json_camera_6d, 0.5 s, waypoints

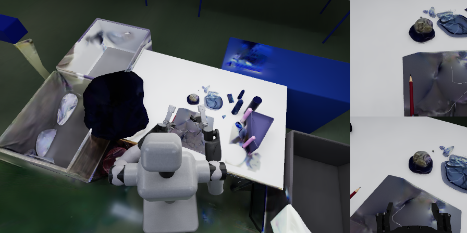R 159 -6 1366, -17 -42 89, 98 -14 12, 70. L -25 49 1392, 23 -13 96, 92 35 -18, 6. Camera 1363, 2 -48 -88
{"right": {"position": [0.159, -0.006, 1.366], "rotation": [-0.078, -0.897, -0.435, 0.982, -0.144, 0.119], "gripper": 0.070}, "left": {"position": [-0.025, 0.049, 1.392], "rotation": [0.309, -0.929, -0.204, 0.922, 0.345, -0.177], "gripper": 0.006}}

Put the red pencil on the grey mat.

{"right": {"position": [0.159, -0.006, 1.366], "rotation": [-0.078, -0.897, -0.435, 0.982, -0.144, 0.119], "gripper": 0.070}, "left": {"position": [0.008, 0.083, 1.450], "rotation": [0.322, -0.926, -0.200, 0.918, 0.356, -0.172], "gripper": 0.000}}
